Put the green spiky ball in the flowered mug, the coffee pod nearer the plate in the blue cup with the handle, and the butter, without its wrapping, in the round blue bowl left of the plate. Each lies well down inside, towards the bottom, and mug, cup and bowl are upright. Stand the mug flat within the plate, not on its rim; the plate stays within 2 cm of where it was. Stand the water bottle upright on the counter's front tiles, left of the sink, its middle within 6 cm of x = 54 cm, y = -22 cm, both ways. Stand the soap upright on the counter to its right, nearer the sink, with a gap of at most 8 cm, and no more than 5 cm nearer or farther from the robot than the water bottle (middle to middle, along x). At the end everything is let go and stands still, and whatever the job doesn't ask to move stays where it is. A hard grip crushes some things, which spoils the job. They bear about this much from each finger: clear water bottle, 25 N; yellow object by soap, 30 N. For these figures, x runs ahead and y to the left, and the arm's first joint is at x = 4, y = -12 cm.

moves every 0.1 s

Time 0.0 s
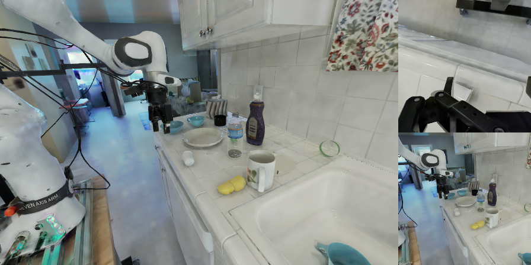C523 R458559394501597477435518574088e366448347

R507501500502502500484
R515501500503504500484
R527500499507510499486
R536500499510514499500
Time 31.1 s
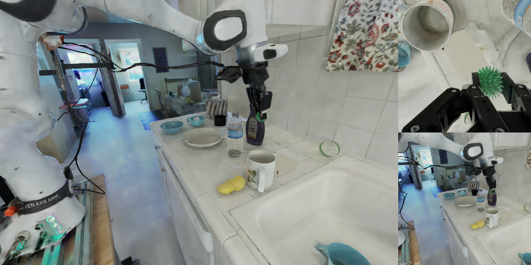C523 R548544382521598504490499599031e417461359

R500507469501500508490
R498513470501499509490
R497518465500500511490
R501515474501499508490
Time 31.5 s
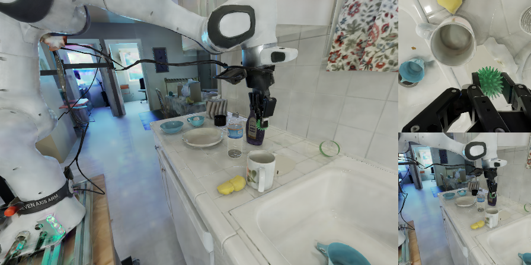C523 R544547371512599501493500600031e419462357

R501517477501499507490
R500518481501499506490
R498519482501498506490
R500515486502498505490
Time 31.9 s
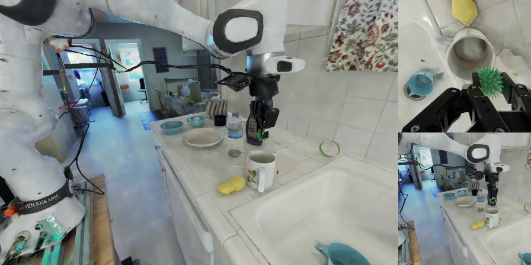C523 R542552364505600499495501600031e421464356

R501514489502498504490
R502512492502498503490
R502512495502498502490
R503511496502497502490
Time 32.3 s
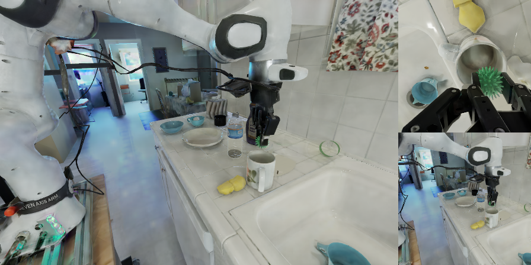C523 R541556361501600498496502600031e423465356

R503510496502497501490
R503508497502497501490
R503508498503497500490
R503508499503497500490
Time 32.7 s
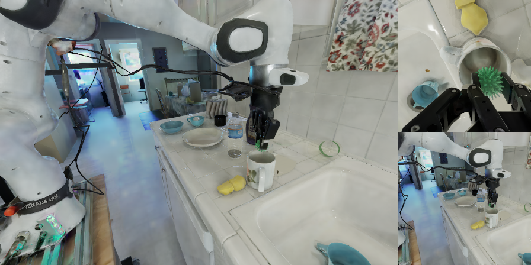C523 R541558360500600498496502600031e424465356

R503510499503497500490
R503508500503497500490
R504506500503497500490
R504504501503497499490
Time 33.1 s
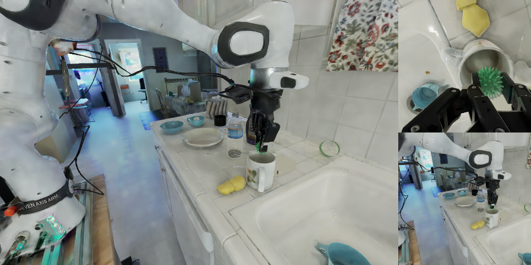C523 R540560360499600498496502600031e424466356

R504503501503497499490
R504502501503497499490
R504502501503497499490
R504502501503498499490
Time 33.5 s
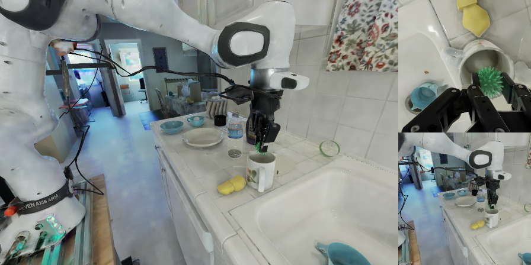C523 R540560359498600499495501600031e425466355

R504502502
R504501502
R504501502
R503500502
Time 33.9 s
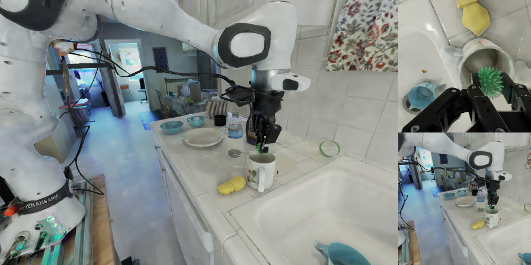C523 R541561359499600500494500600031e425466355

R502500502
R502500502
R501500501
hold
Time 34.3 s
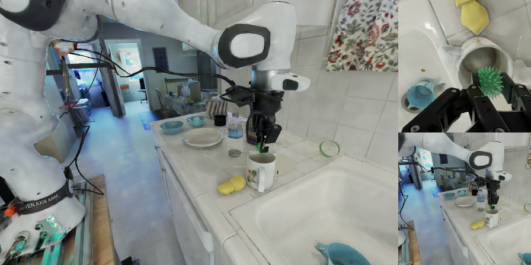C523 R541561360499600500494500600031e425466355

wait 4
R501507500
R501514500
R500523500
R499528500
R498528500
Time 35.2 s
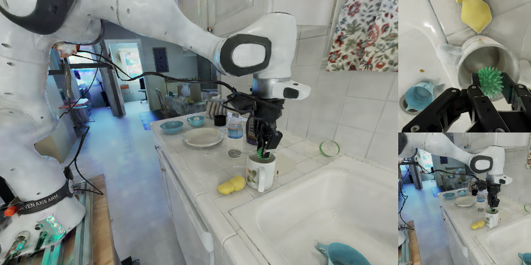C523 R542567360500600500494500600031e427468355

R496520500
R496516500
R495512500
R495511500
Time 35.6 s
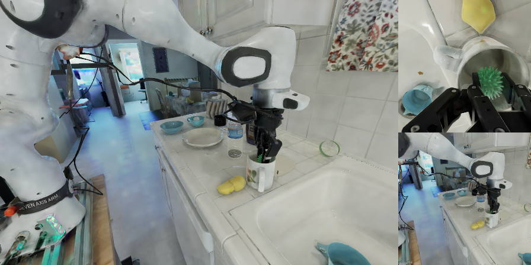C523 R543572360499600500494500600031e429470356

R494511500
R494510501
R495510501
R495510501
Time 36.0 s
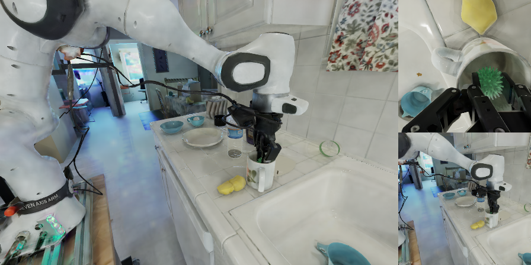C523 R543575360499600500494500600031e429470356

R495509500
R495507500
R495504500
R495502500
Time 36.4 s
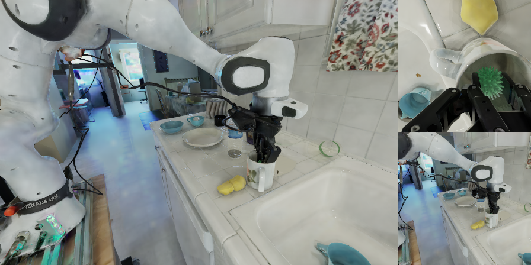C523 R543576360499600500494500600031e430471356

R494501500
R494501500
R494501500
R494501499
R494500499
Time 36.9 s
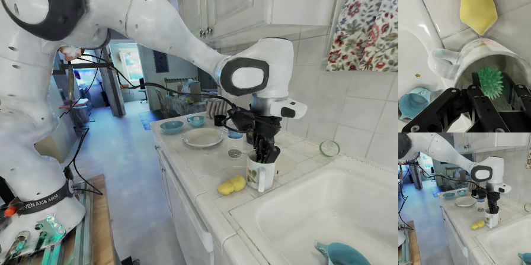C523 R542577360500600500494500600031e430470356

R495500499
R497499499
R499499499
hold
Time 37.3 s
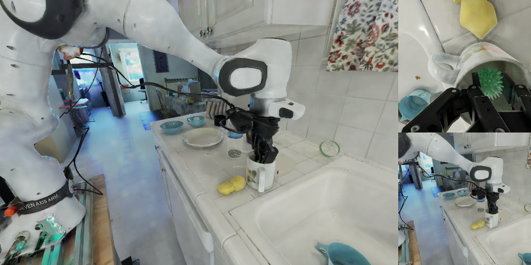C523 R541577360499600500494499600031e429470356

hold
hold
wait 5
R501499499499500500514
R501499499499500500508
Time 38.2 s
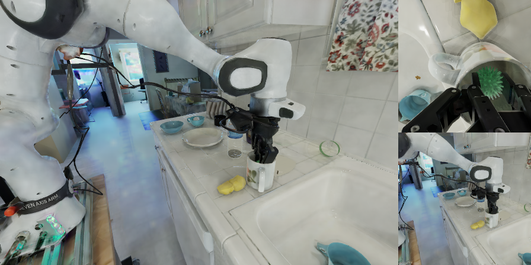C523 R541577360499600500494499600034e429470356

R501499499499500500508
hold
R500494500
R500487500
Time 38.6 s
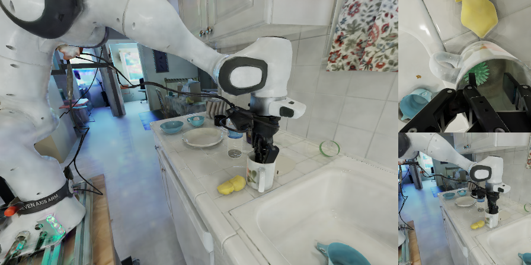C523 R542576360500600500494500600039e429469355

R500475501
R499464501
R497461504
R496462507
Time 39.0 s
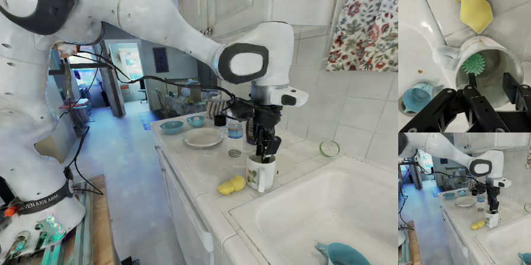C523 R542568360501600501494499600039e427468355

R495472516
R495482524
R495497527
R496507527
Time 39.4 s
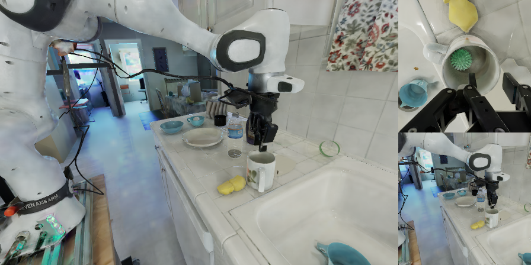C523 R542563366501600501493499600039e425466357

R497516518
R498522510
R499520504
R502519502
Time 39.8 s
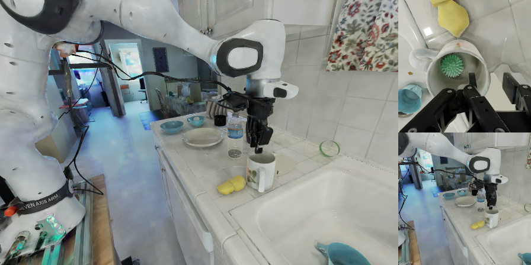C523 R540567369499600501493499600039e426467358

R503517502
R503516502
R503515502
R503514502
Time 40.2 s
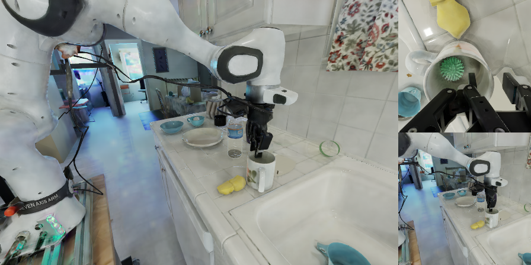C523 R540571369499600501493499600039e427468358

R503513503
R503513503
R503511503
R503509503
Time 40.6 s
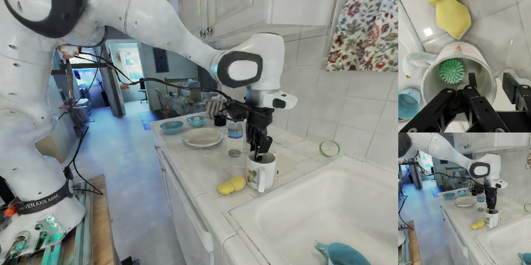C523 R540573369499600500493499600039e428469358

R503506503
R502504503
R502503503
R502503503
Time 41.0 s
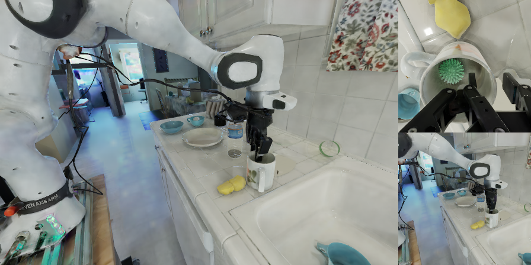C523 R541574369499600500494500600039e428469358

R501503502
R501502501
hold
hold
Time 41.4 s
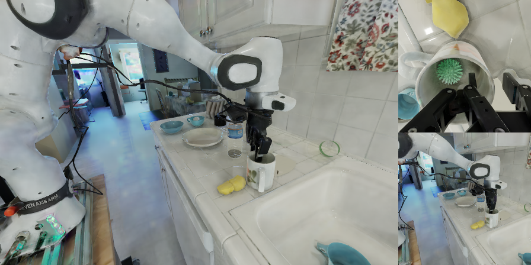C523 R541575370499600499494500600039e428469359

hold
hold
R500499499500500500462
R500499499500500500462
R500499499500500500464
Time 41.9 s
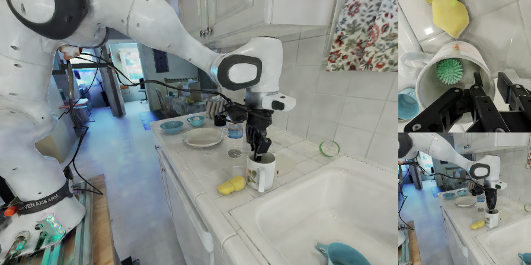C523 R541575370499600499494501600021e428469359

R500499500501500500474
R500499500501500500484
R500499500501500500493
R500500501501500500493
R500500501500500500493
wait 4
R499491501
R499483501
R496464502500498500493
